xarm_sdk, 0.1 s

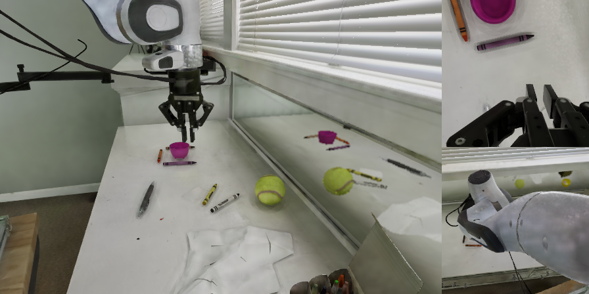R 506 162 102, 2 0 -100, 84 -55 2, 17. Camera 286 -483 344, 40 84 -37, 90 -43 0
arm.set_servo_cartesian([506.3, 162.5, 102.2, 179.0, -1.0, 56.7])
arm.set_gripper_position(159)

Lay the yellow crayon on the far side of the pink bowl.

arm.set_servo_cartesian([514.4, 116.8, 114.0, 180.1, 0.1, 52.7])
arm.set_gripper_position(167)
